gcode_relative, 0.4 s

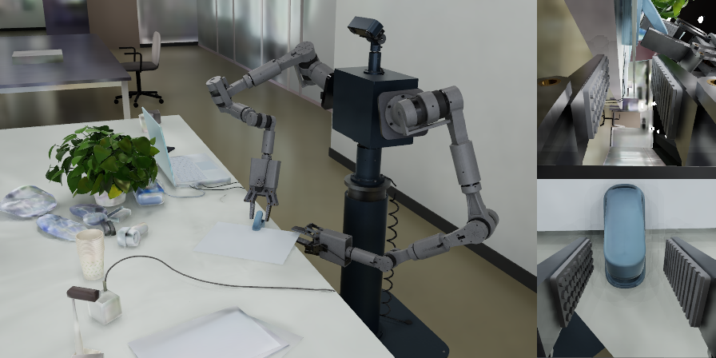R 344 -40 41, 22 26 -94, 78 -63 1, 46. L 252 73 10, 53 -85 1, 3 3 100, 28. Camera 940 1676 840, -32 -88 -34, -94 34 0

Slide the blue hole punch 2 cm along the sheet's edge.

T1 G91 G1 X-4.6 Y-1.2 Z-15.6 A0.5 B-0.6 C0.1 S41.8
T2 G91 G1 X0.0 Y0.0 Z0.0 A0.0 B0.0 C0.0 S29.6
